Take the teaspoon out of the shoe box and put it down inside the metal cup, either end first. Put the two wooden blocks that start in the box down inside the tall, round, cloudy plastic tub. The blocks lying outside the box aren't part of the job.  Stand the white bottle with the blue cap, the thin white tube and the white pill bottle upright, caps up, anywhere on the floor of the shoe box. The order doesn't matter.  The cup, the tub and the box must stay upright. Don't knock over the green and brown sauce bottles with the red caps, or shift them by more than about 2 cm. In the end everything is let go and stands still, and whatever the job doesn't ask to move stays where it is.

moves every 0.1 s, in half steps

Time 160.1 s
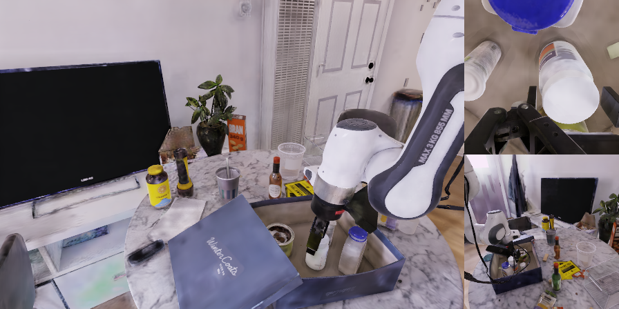C526 R552631370491599506447500415067e612473339

hold
hold
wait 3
R500488500
R500476500
R502442499
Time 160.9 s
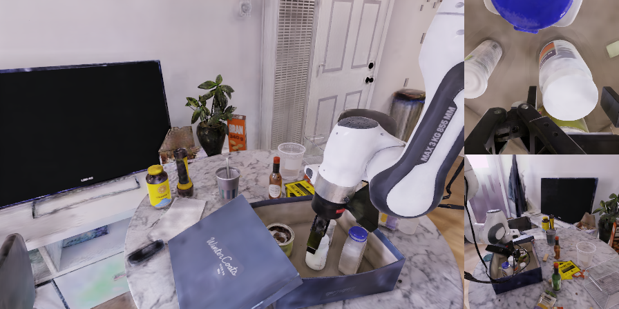C526 R552629370491599506447500415067e614471338

R506412495
R510380493498500496521
R514358493498500496521
R517348494496498497519
R519344493497496499510
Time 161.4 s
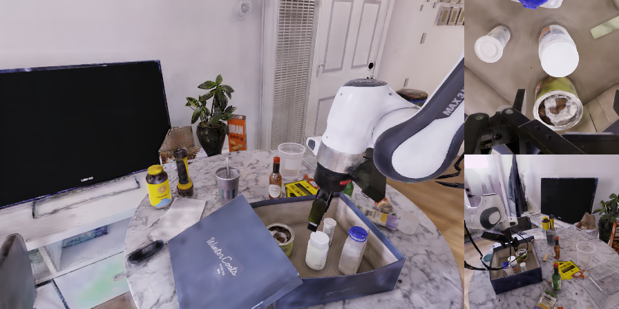C526 R551608371491599507446501416088e628462329

R521346492
R522350491
R536370491
R548390494
R549424496
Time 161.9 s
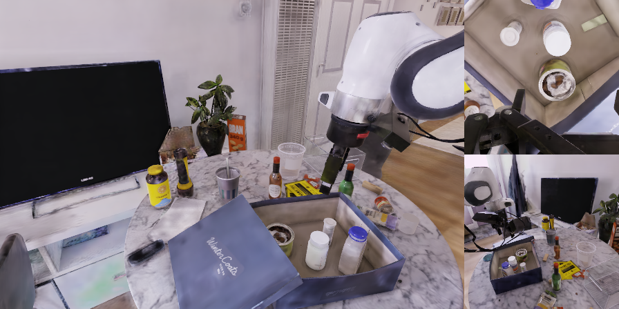C526 R556583371491599507447501415088e645455314

R546448498
R531474496
R518488496
R506498495
R503500496
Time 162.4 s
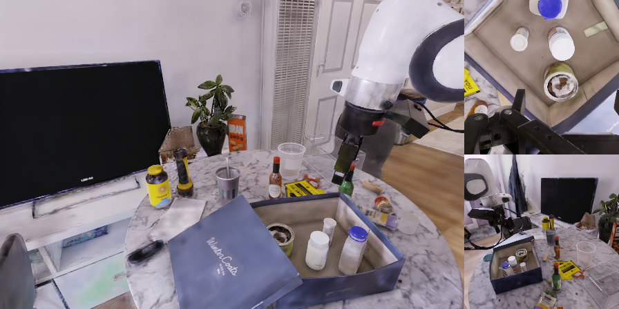C526 R560578371491599508447502415088e652454309

hold
hold
hold
R497496499
R496496500
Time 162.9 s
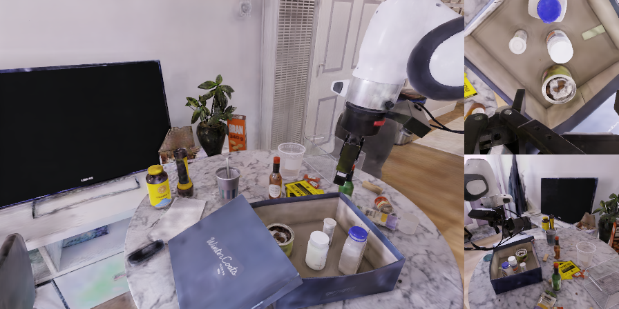C526 R561578371491599506448500415088e652454308

R494496501
R494496501
R496498500
hold
hold
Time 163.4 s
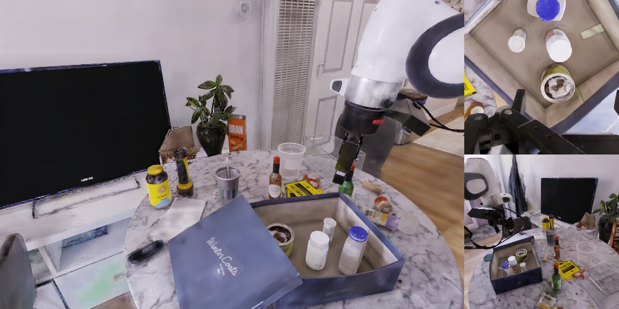C526 R560578370491599505448500414088e651454308

hold
hold
hold
hold
hold
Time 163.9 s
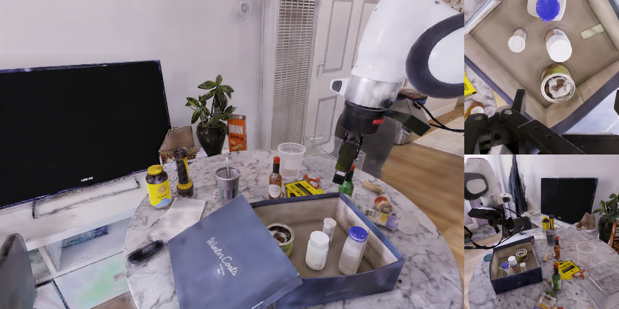C526 R560578370491599505448500414088e651454308

hold
hold
hold
hold
hold
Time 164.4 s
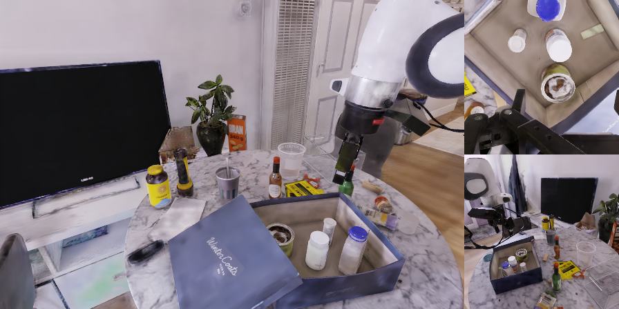C526 R560578370491599505448500414088e651454308

done
